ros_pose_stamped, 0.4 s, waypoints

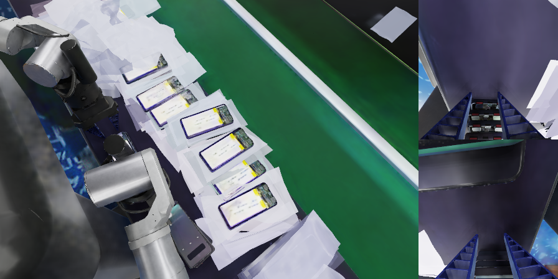R 125 38 17, 1 15 -99, -100 0 -1, 42. L 119 253 16, 0 -15 -99, 100 1 0, 43. Camera 167 -210 728, 24 34 -91, 82 -57 0
right_pose: {position: {x: 0.1246, y: 0.0379, z: 0.0173}, orientation: {x: -0.706, y: 0.704, z: 0.051, w: 0.057}}
right_gripper: {position: 0.0424}
left_pose: {position: {x: 0.1193, y: 0.2528, z: 0.0162}, orientation: {x: 0.702, y: 0.708, z: -0.054, w: 0.052}}
left_gripper: {position: 0.0429}

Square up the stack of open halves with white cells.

right_pose: {position: {x: 0.1218, y: 0.0378, z: 0.0173}, orientation: {x: -0.707, y: 0.703, z: 0.053, w: 0.055}}
right_gripper: {position: 0.0377}
left_pose: {position: {x: 0.1201, y: 0.2522, z: 0.0164}, orientation: {x: 0.701, y: 0.709, z: -0.055, w: 0.053}}
left_gripper: {position: 0.0384}
